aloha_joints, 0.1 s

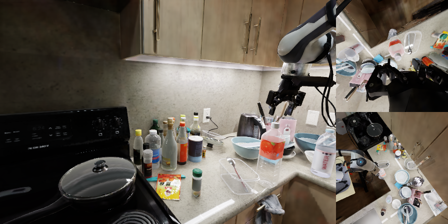R joints -13 8 -11 -110 4 129 -6, 590 -256 349, 19 -6 -98, 33 94 0, 77. Camera 172 475 490, 89 -42 -20, -42 -91 2
[-0.236, 0.132, -0.191, -1.912, 0.074, 2.251, -0.099, 0.88]

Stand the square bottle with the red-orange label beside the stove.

[-0.239, 0.166, -0.189, -1.923, 0.085, 2.295, -0.106, 0.89]
